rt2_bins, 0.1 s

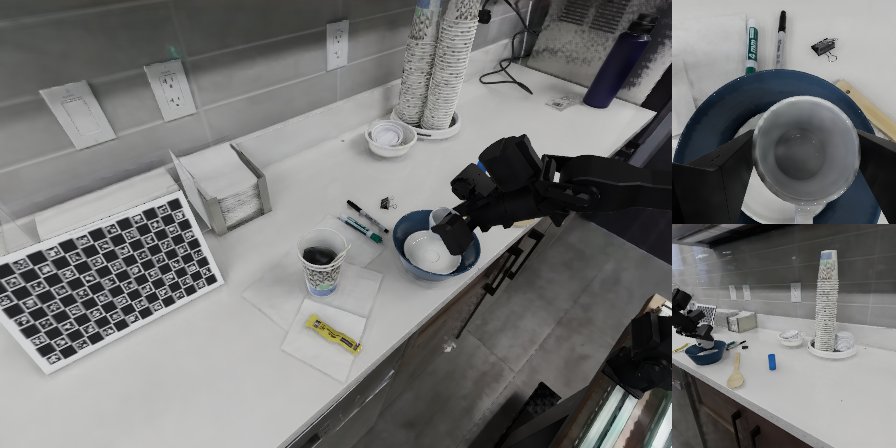R 390 122 110, 66 8 -75, 13 -99 1, 58. Camera 177 579 575, 53 -44 -73, -62 -78 2

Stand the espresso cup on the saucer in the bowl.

0 127 131 120 127 129 131 205
